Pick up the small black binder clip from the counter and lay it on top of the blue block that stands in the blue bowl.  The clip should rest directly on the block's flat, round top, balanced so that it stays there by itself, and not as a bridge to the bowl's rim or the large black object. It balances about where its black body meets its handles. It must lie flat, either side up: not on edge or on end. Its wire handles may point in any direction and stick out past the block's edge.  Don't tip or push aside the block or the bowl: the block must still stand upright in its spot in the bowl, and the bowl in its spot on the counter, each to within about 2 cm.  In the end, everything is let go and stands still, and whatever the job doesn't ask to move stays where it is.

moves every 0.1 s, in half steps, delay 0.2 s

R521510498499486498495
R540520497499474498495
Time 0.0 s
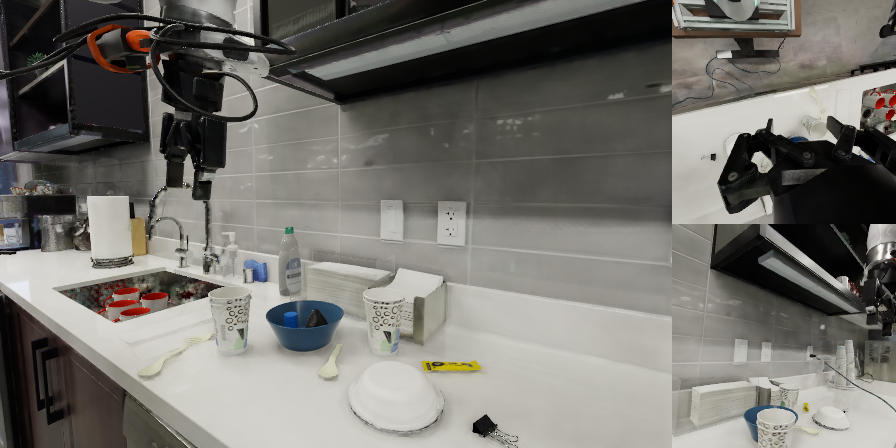C506 R448501367484598511431481570089e387438264

R566534495497466495491
R586540498497464495500
R591538502497466495500
R594538505499468496500
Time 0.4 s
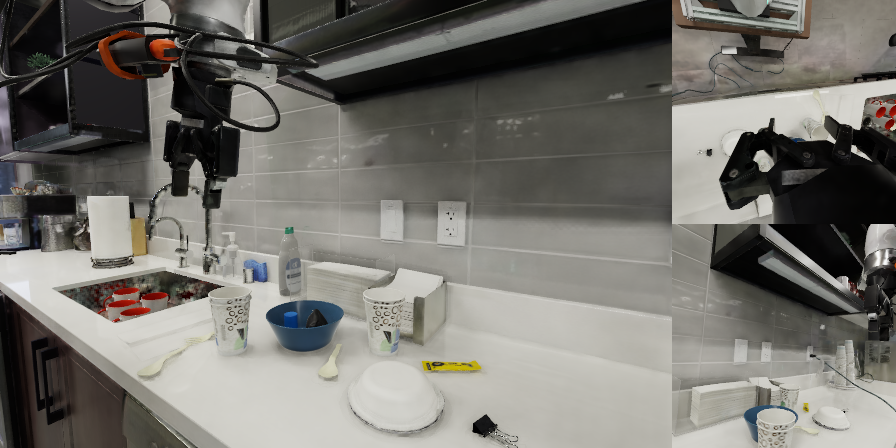C506 R454505365484598508422483560079e390437266

R596536506499468496500
R599536504499468496500
R574524505499476496500
R576526504499476496491
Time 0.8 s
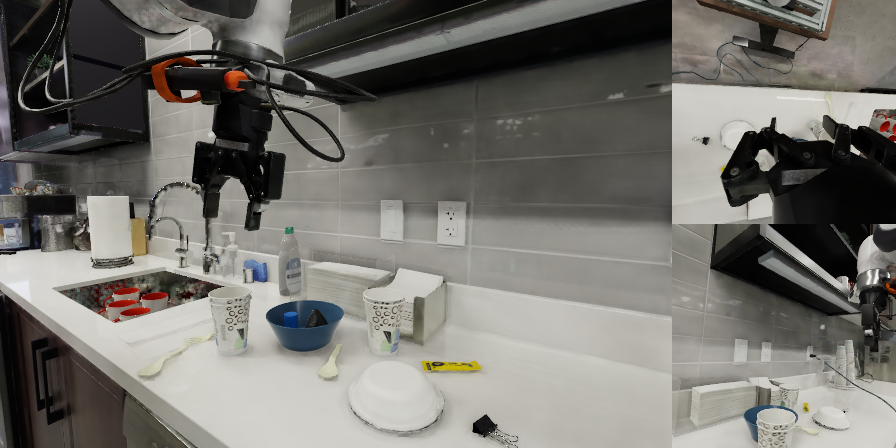C506 R465511364484599505415484550079e396436271

R580528503500474494491
R594532501500470494492
R575524501500478494500
R579528502500476494495
